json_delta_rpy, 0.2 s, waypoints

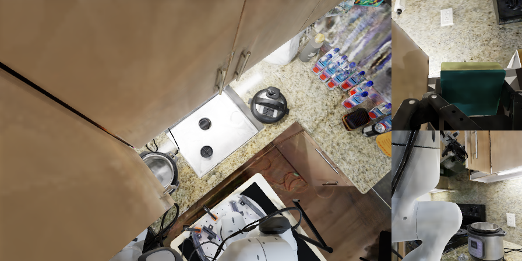R 431 203 845, 72 -21 -66, 29 96 0, 66. Camera 300 -9 1690, 17 -14 -98, -64 -77 0

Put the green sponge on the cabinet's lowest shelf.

{"arm": {"position": {"x": 61.3, "y": 0.8, "z": 3.6}, "rotation": {"roll": -0.7, "pitch": -0.2, "yaw": 1.1}, "grip": 0.34}}
